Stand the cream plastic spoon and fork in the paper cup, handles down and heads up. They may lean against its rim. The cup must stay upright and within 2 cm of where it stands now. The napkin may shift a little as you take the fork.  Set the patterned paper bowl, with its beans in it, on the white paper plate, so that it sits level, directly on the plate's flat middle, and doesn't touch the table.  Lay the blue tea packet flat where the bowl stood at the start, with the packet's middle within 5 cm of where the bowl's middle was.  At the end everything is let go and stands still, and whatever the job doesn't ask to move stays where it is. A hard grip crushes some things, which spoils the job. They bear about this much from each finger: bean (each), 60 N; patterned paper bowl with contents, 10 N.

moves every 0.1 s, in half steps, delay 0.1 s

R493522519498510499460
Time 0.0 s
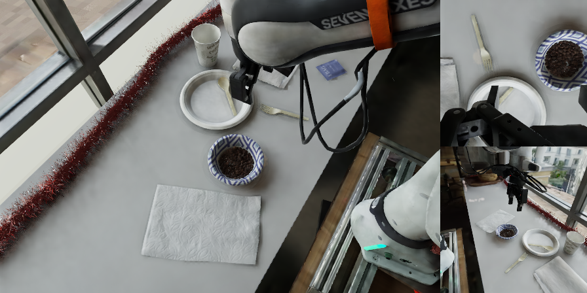C563 R521630351517599501448510415088e602524287

R487546536496520501460
R480564553494528500460
R475576566492534500460
R469578571492536500469
R465576571491536502478
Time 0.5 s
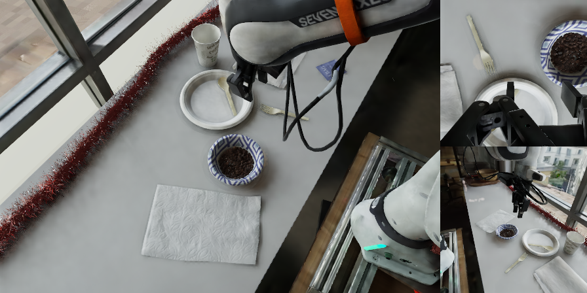C563 R520639357517598497438508422051e596524293

R462574573491536502488
R464574573491536502500
R465572571492536500500
R464574573492536500500
R462576573494536500500
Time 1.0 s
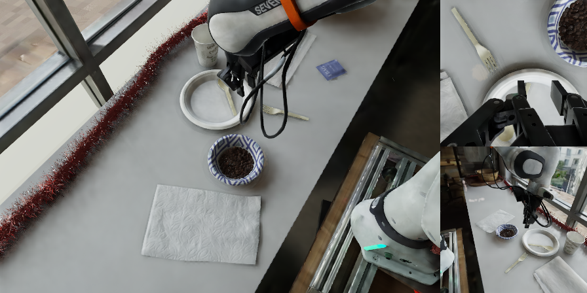C563 R516653368515598489423505436034e582527305

R462576573494536500500
R464576573494536500500
R464576573494536500500
R467572572493534502500
R471554556494526500500
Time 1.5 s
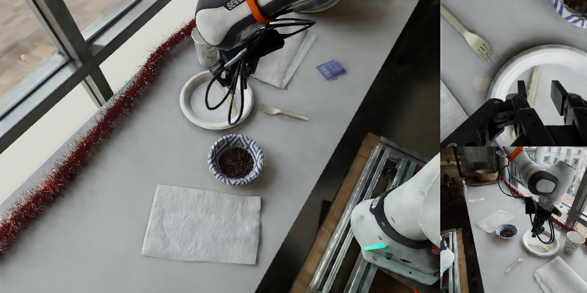C563 R512666378512598482411502454034e570534317

R474546551496522501500
R476538545496520501500
R477532540498520501500
R480528536498518501500
R483524533498516501500
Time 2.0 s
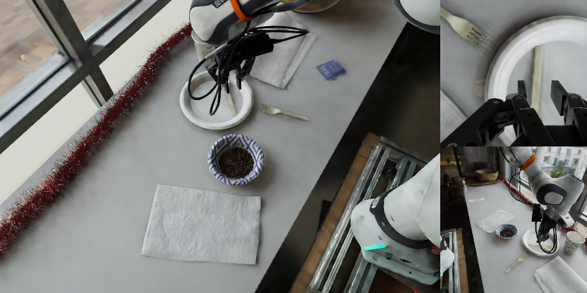C563 R509675386510597478406501465034e564541325

R484520529498514501500
R485518525498512501500
R488516524498510501500
R488516522498510501500
R488516522498510501500
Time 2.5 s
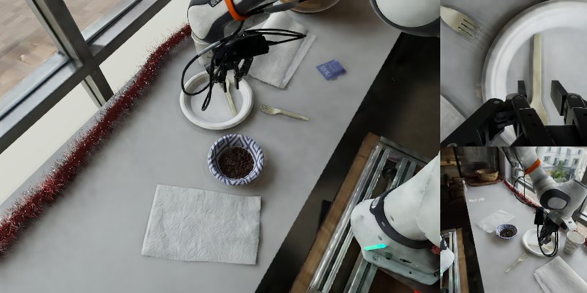C563 R507678389508597476405501470034e562544328

R491510518498508501500
R492506514499508502500
R493502511
R494500509
R494500509
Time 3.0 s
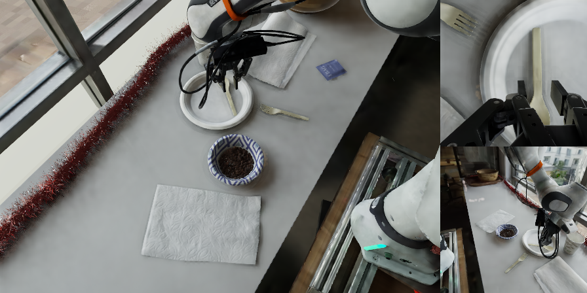C563 R507680390508597475404501473034e561545330

R494500509
R496500509
R496502507
R499502504
hold
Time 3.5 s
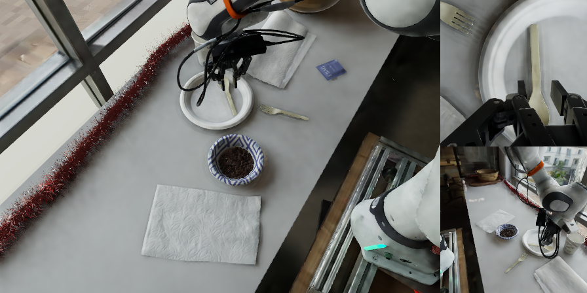C563 R506680391506597475403500475034e561546330

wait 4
R497510497500498500500
R495522495500496500500
R493532494500494500500
R492536492498494499500
R491530494498492499500
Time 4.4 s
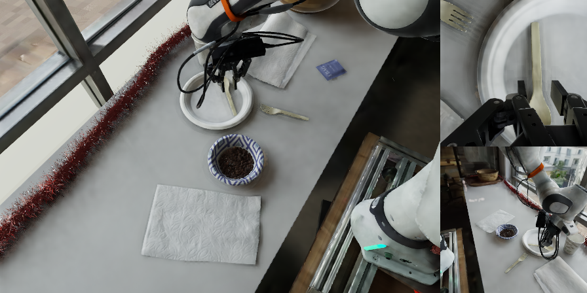C563 R506683391507597475403500475034e560547331

R493524494500494500500
R495518497500494500500
R497516495
R497514495
R497516495
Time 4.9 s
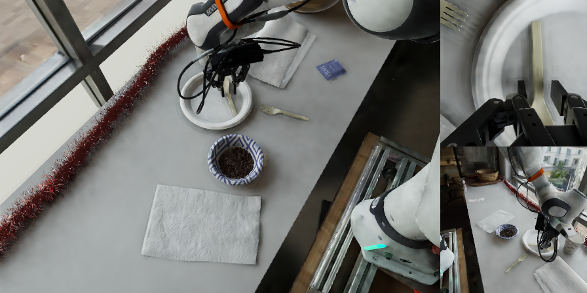C563 R506687390508596475403501474034e558549333

R498516493
R498512493
R498508493
R497506495
R497506495
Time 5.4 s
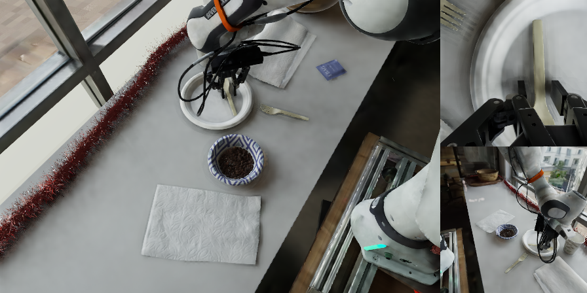C563 R506688390508596475403501474034e557550333

R497506495
R498506493
R500506494
R500506494
R502506494
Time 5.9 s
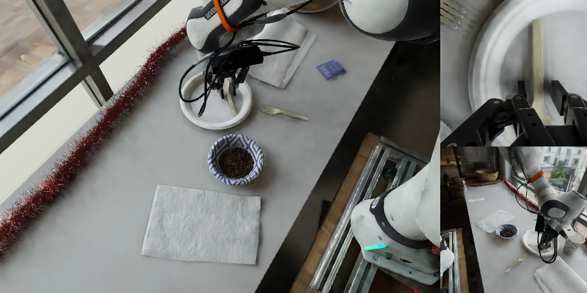C563 R506688390508597475404500472034e557550333

R501506496
R503506497
R503500497
R503496497
R503496497500500500466
R503496497500500500466
R503496495500500500469
R509498498500500500479
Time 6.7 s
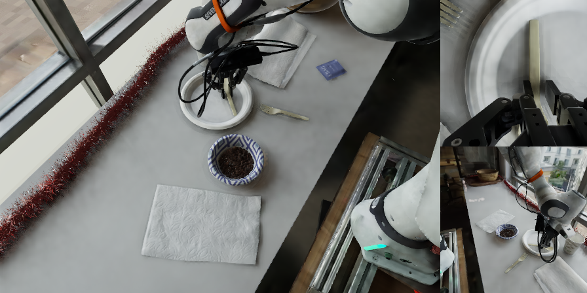C563 R505688390507597475404500471017e557549333

R507462506510506501488
R502426515520510501488
R497394526535516501488
R498368531546520499490
R500360533552522499490
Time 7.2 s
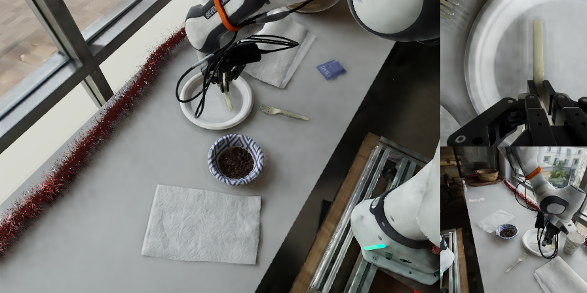C563 R502683394505599485403501475012e559546329

R502362532553524501490
R503374538553524501490
R503384544553526503490
R498394555551526503490
R492402564551526503490
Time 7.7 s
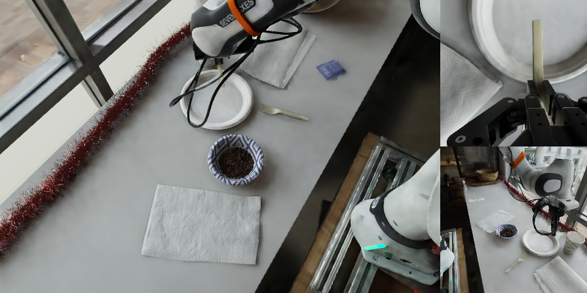C563 R498661403504598518401506488012e565537318

R487408575552526505490
R483414582552526505490
R478414591554526506490
R474414599555526504490
R468414605555526504490
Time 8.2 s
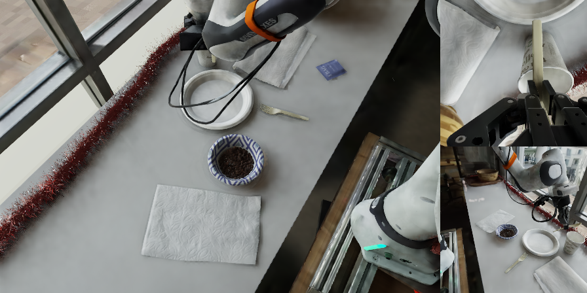C563 R494647415506588548400505503012e565535314

R465418611557526504490
R475438587541520500490
R488458561527516499490
R502470540515512498490
R509472529511510497490
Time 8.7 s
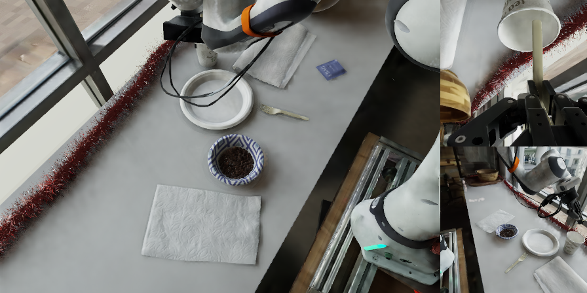C563 R488639427508575566401500513012e559538313

R514472524509508496490
R515470521509508496490
R512476516507506498490
R508484508504504499490
R504494501
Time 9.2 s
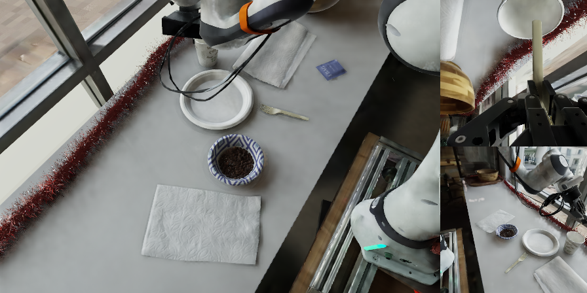C563 R489636430511572569401500516012e558539313

hold
hold
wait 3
R504528509
R508556519
R506570524
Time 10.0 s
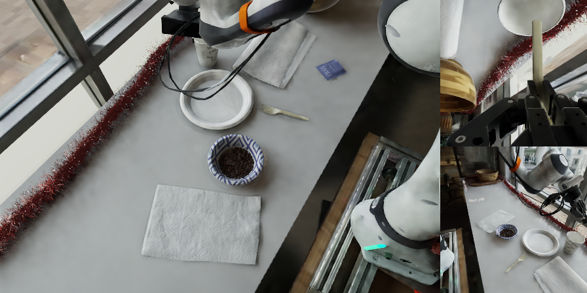C563 R489636431512571569401501517012e557539313

R499590518
R492596514
R489594510
R487584509
R487570509
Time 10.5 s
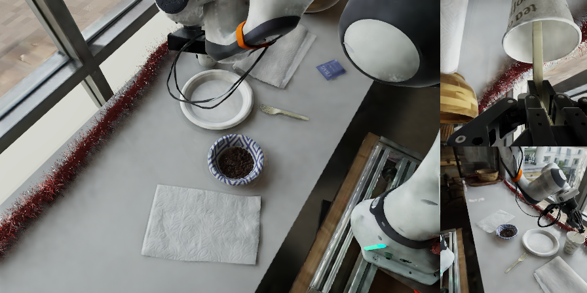C563 R491651431514571569402502518012e551544316

R487556509
R485544511
R485530511
R487524511
R487524509
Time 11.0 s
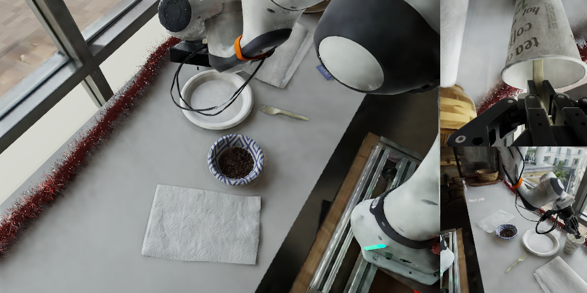C563 R491659431514571569402502518012e547548317

R490524508
R490526506
R491526504
R491526504
R489522503
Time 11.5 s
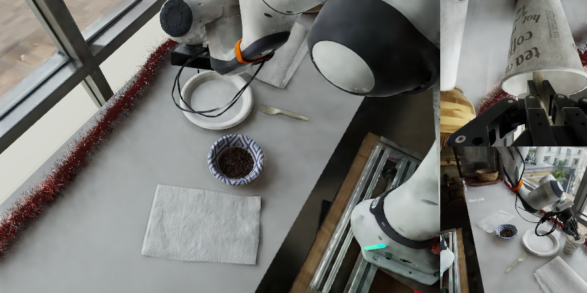C563 R491662431514571569402502518012e546549317

R489516503
R488512505
R488510505
R488510505
R488510505
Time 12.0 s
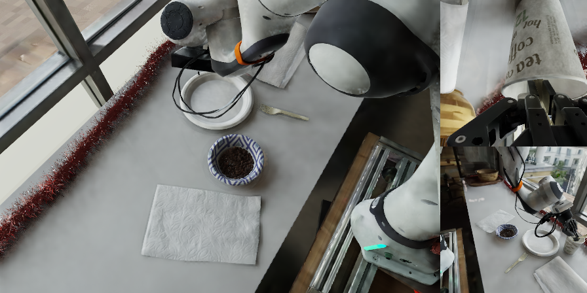C563 R491664430514571569402502518012e546550317

R492508506
R495506505
R497502503
hold
hold
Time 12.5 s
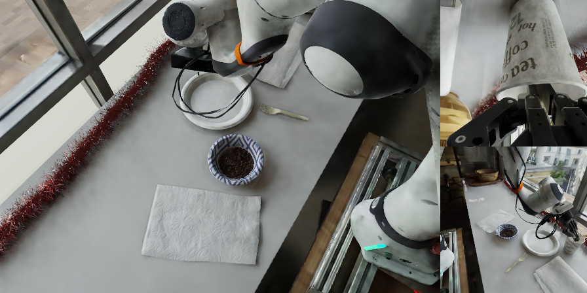C563 R490665431512572569401500517012e545551318

hold
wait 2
R502500501500500500524
R502500501500500500524
R502500501500500500524
R500500500500500500515
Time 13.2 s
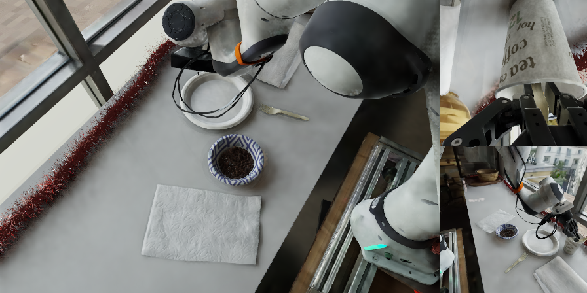C563 R490665431512571569401500516026e545551318

R500468484493496496506
R498436468487492493500
R498416458477482486500
R505406448466476479500
R527426437459470475500
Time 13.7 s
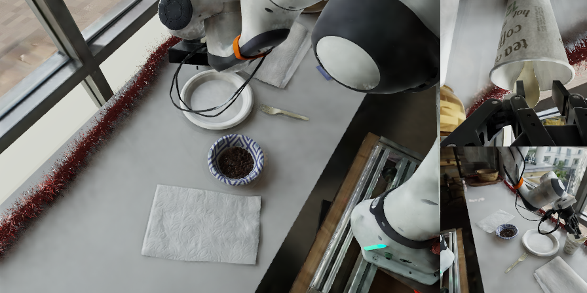C563 R487658430510574567401504511037e548547317

R543448429456468472500
R563480417454466471500
R573504410454466471500
R579518405452466471500
R581524403452464471500
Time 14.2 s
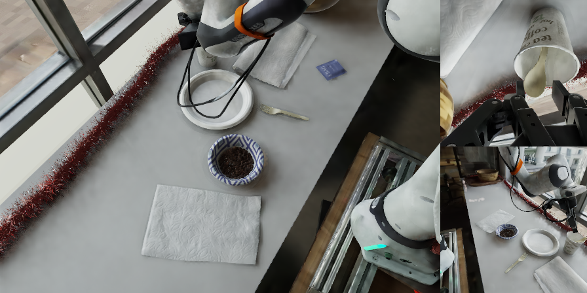C563 R493650423511585551402519489037e560539318

R579528405452464471500
R576528406453464473500
R574532408453464473500
R572536407453464473500
R571538409453464473500
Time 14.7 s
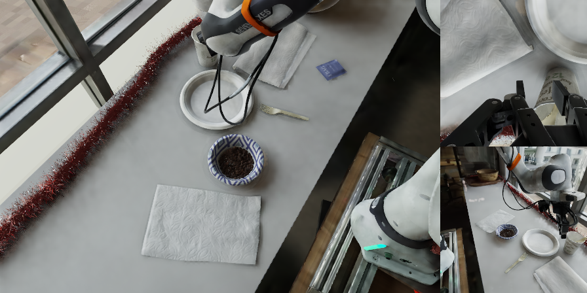C563 R506657411518593532412529463037e566536317

R569538410453464475500
R569538410451466475500
R566536412451466475500
R566536414451466475500
R563540417453464475500
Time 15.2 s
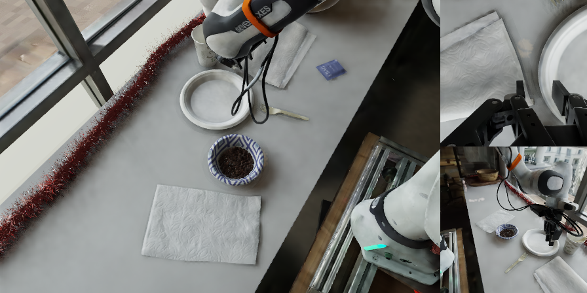C563 R519664400529595513428531438037e567536318

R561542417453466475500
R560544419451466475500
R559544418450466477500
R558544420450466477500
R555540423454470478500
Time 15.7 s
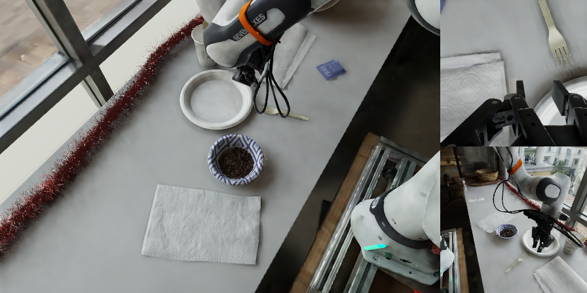C563 R530672389544590498448523418037e565538321

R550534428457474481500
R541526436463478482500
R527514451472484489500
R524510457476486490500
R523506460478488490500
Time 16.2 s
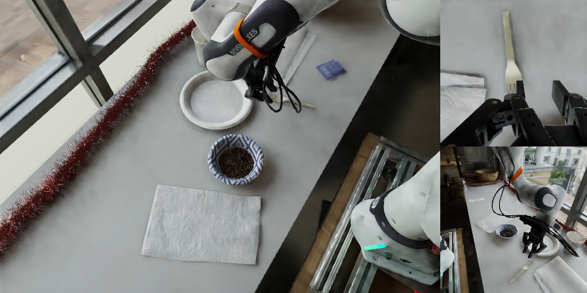C563 R538679381554583489463512408037e561541324

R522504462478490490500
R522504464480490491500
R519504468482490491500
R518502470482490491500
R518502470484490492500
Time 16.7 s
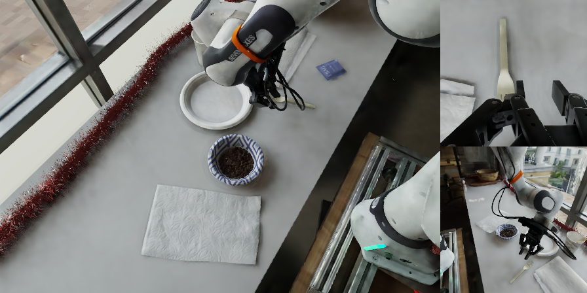C563 R541681378559580486469506405037e560543325

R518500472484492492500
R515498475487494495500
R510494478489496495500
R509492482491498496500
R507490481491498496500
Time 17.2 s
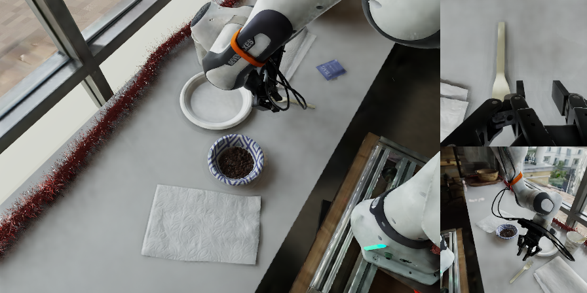C563 R543682376561578485472503404037e559544325

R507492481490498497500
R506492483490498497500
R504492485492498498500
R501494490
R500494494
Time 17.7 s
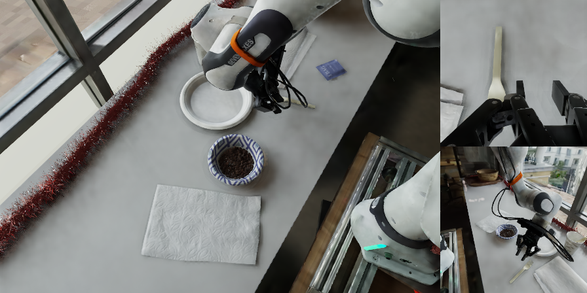C563 R544682375562576483473501404037e559544325

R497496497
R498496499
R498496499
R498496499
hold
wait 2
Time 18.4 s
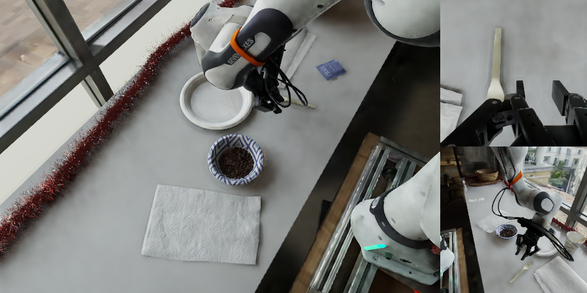C563 R544681374562576483474500404037e559543325

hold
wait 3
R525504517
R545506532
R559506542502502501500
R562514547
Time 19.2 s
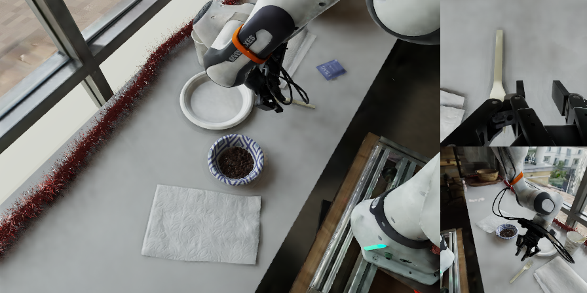C563 R546681376562576481472499404037e560543326

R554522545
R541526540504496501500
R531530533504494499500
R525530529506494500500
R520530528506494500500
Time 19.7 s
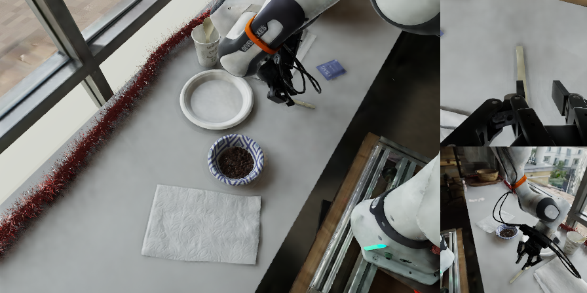C563 R554682381561576479470498405037e562544329

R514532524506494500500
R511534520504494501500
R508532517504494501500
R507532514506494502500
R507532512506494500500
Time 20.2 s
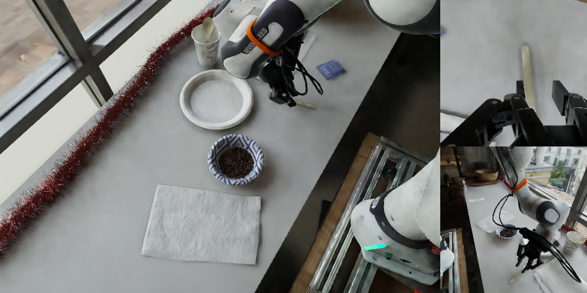C563 R556684382562576479470498405037e562545330

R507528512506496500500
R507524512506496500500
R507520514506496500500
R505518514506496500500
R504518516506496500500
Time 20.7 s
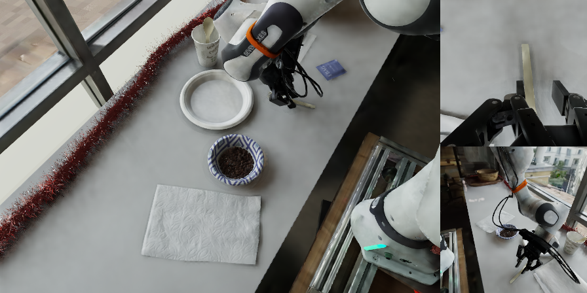C563 R556686382562576479470497405037e561546331

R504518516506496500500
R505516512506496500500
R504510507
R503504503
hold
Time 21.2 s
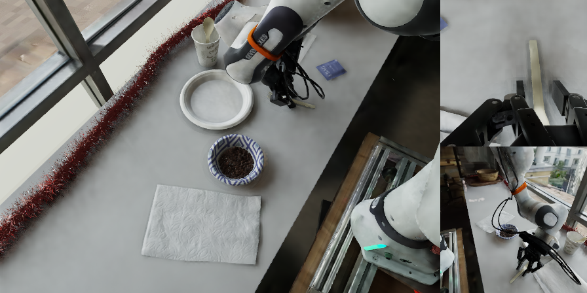C563 R557688384562576482472499404037e560547331

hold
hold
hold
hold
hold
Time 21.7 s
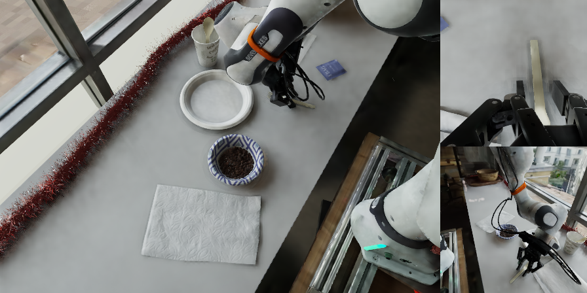C563 R557688384562576482472500404037e560547331

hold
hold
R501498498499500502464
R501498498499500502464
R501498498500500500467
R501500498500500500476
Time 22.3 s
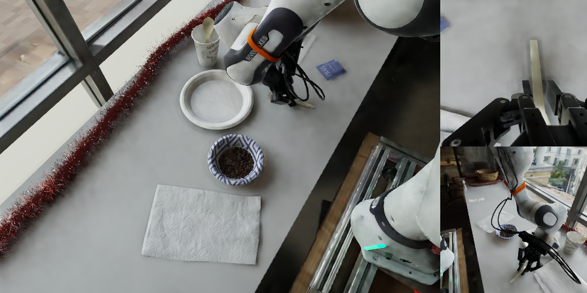C563 R557688384562577483472501404019e560546331

R478470513502502509486
R456442528506504518490
R426422545510506532490
R403412555512508540490
R393414563513508547490
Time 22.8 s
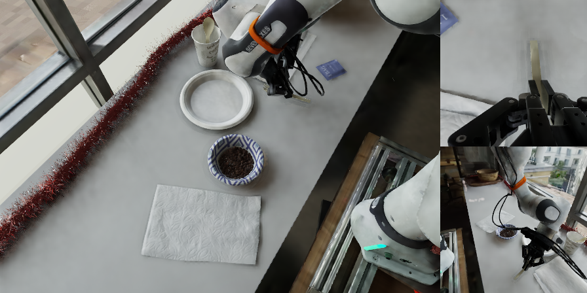C563 R551682388555582486471503404010e563543328

R390420564513508547490
R390426564513508547490
R388430564513508547490
R386432565510506548490
R386432565510506548490
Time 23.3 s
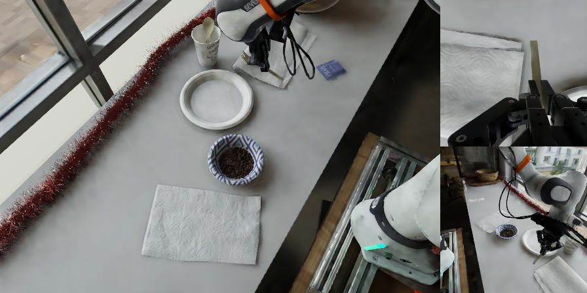C563 R531667400529596495464506407010e570537323

R385430567511506546490
R385430569513506547490
R385430569513504547490
R385430569513504547490
R385430569513504547490
